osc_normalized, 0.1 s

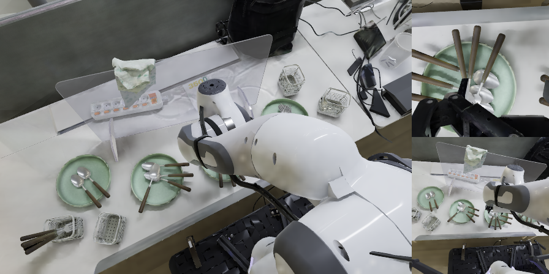R 365 8 174, -24 2 -97, 8 100 1, 88. Camera 138 173 1039, 34 -17 -92, -45 -89 0

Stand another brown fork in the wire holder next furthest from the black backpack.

[-0.004, -0.045, -0.004, -0.001, -0.020, 0.020, -0.98]
